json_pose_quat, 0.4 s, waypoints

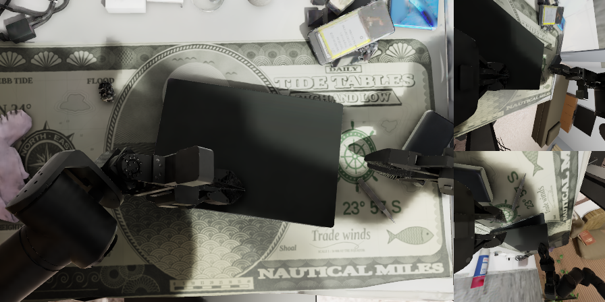R 338 -275 69, 16 82 -55, 36 47 80, 24. L 289 -30 73, -11 -74 -67, -99 0 17, 0. Camera 302 1 848, 7 -1 -100, 0 -100 1
{"right": {"position": [0.338, -0.275, 0.069], "rotation": [0.018, -0.200, -0.858, -0.474], "gripper": 0.024}, "left": {"position": [0.289, -0.030, 0.073], "rotation": [0.339, 0.670, -0.620, 0.228], "gripper": 0.000}}

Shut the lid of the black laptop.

{"right": {"position": [0.383, -0.273, 0.067], "rotation": [-0.029, -0.054, -0.877, -0.476], "gripper": 0.046}, "left": {"position": [0.280, -0.027, 0.032], "rotation": [0.338, 0.672, -0.620, 0.225]}}
